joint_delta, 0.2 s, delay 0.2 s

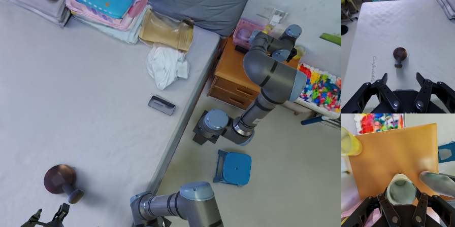R joints -178 -111 -105 -54 90 92, -113 -914 69, 0 0 -100, 0 100 0, 79. L joints -44 -53 -111 -86 71 42, 371 408 413, 46 0 -89, 1 -100 0, 88. Camera 71 23 1341, 14 -22 -97, -86 -52 0

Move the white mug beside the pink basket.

R500500500500500500509
